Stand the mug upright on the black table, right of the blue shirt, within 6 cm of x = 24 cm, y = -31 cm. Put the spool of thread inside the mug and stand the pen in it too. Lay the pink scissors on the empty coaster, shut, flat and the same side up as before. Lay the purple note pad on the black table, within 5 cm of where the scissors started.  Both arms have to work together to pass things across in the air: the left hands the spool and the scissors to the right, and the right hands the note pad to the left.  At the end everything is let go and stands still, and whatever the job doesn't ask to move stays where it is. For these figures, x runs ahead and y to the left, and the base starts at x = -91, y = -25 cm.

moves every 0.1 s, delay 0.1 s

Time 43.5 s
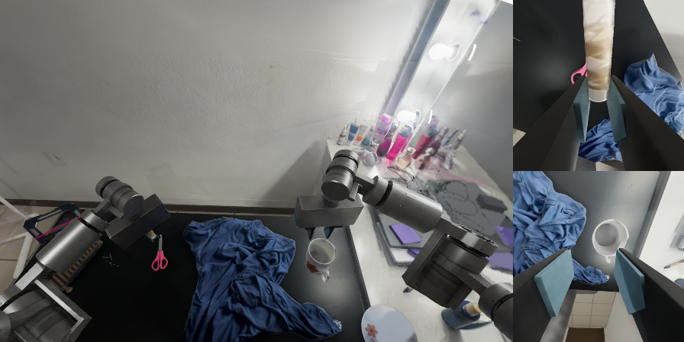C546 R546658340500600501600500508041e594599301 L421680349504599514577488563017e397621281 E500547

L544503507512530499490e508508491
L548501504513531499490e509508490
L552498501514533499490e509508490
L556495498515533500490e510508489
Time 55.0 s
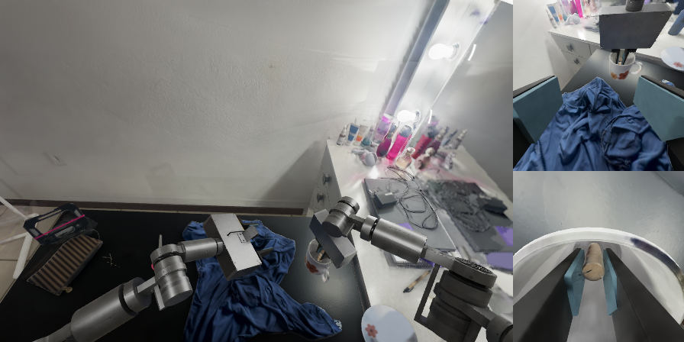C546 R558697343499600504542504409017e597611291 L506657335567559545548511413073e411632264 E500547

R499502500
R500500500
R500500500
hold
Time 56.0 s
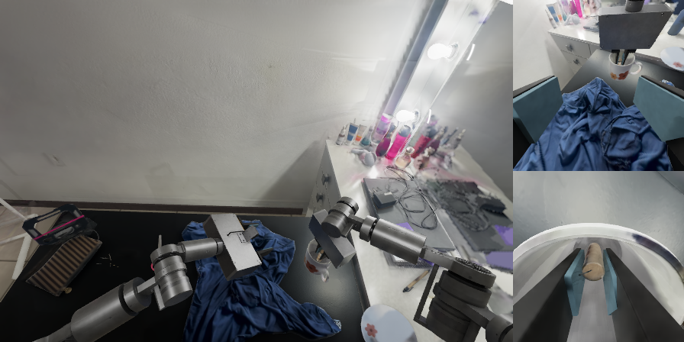C546 R558697343499600504542504409017e596611291 L506657335567559545548511413073e411632264 E500547

R500499500500500500509
hold
hold
hold
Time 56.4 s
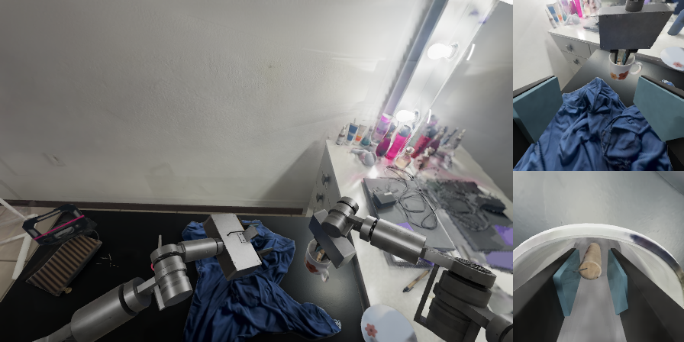C546 R558697343499600504542504410026e597611291 L506657335567559545548511413073e411632264 E500547

hold
hold
R499476500
R498452499
R499445501
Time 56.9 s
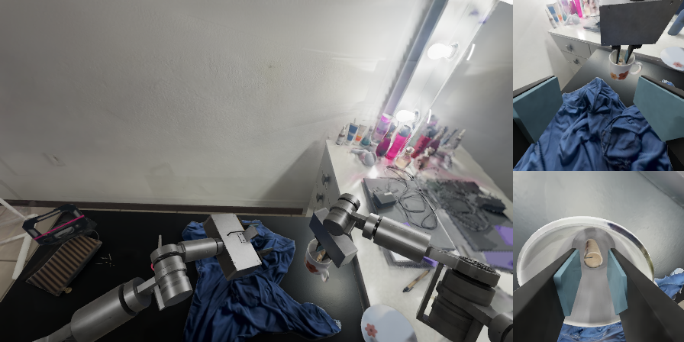C546 R557690342499600503542503409025e599610292 L506657335567559545548511413073e411632264 E500547

R499444502
R499445503501500501528
R500447502501500500528
R500447502501500500513
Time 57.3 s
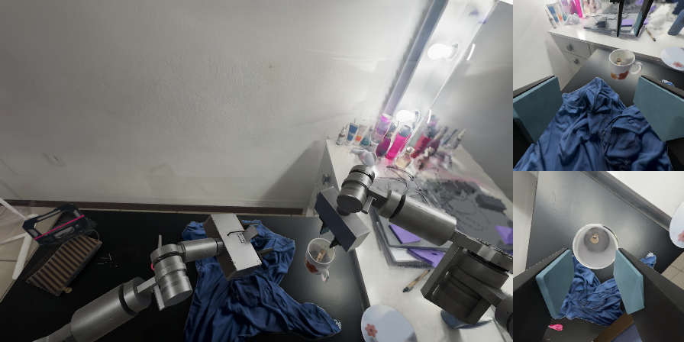C546 R557666342499600504542504409046e604603297 L506657335567559545548511413073e411632264 E500547

R499446502
R499470502
R499494502e496501500
Re496504498
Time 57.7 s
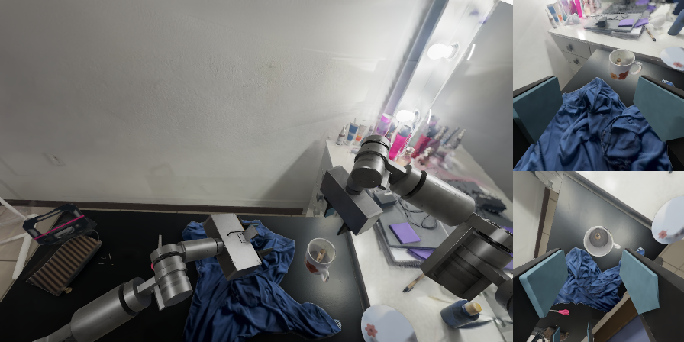C546 R557649343499600505542505409053e604597302 L506657335567559545548511413073e411632264 E500547

hold
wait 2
L496502502500499500500e499501500
L486507508497493500500e498502496
L473515515494486501500e498504492
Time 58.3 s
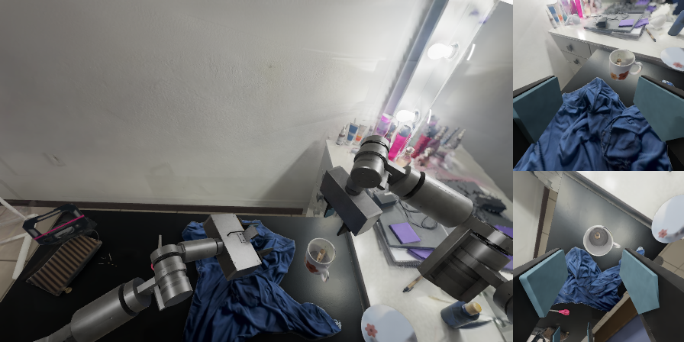C546 R557649343499600505542505409053e603597302 L505657336566560546550510414073e411632263 E500547

L460522520492481501500e497505487
L448527522491476500500e496506483
L437532520490471500500e496507480
L428535515490468501500e496507478
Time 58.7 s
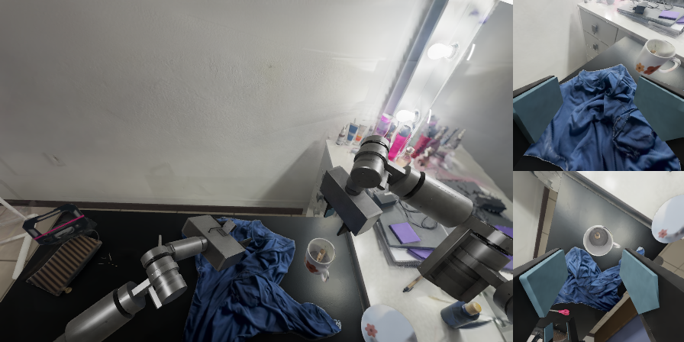C546 R557649343499600505542505409053e603597302 L485667345549566557576500435073e410634257 E500547

L421535509491467502500e496506477
L418534502492467502500e496505477
L419532495493468501500e496504477
L423528490495470502500e497503478
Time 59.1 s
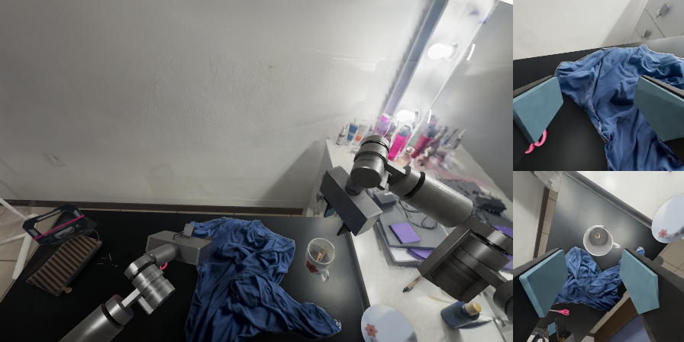C546 R557649343499600505542505409053e603597302 L450682348516575564598496481073e408636247 E500547

L431523486496473503500e497502481
L443518484497478503500e498502484
L458512487499485502500e498501487
L475506492499491501500e498501492
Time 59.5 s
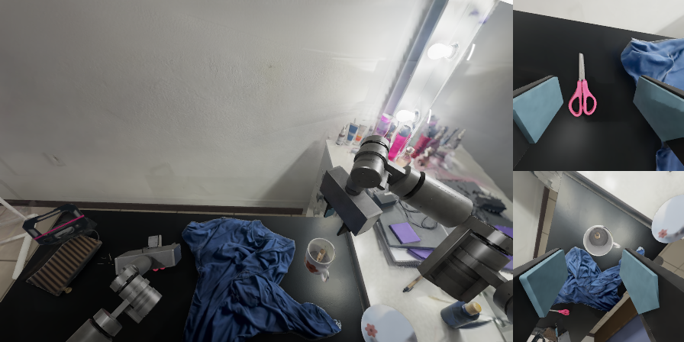C546 R557649343499600505542505409053e603597302 L422691343489579561598499519073e407637240 E500547

L492502496499497501500e500500498
L499501500
hold
hold
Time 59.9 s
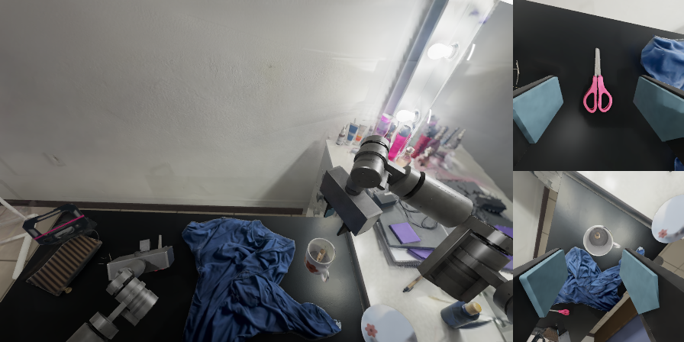C546 R557649343499600505542505409053e603597302 L417692341485579559597501524073e407637238 E500547

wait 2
L500507502e499500500
L500524505501501500500e497500502
L500537504501502500500e496500504
L499531500e497500503
L499513500e498500501
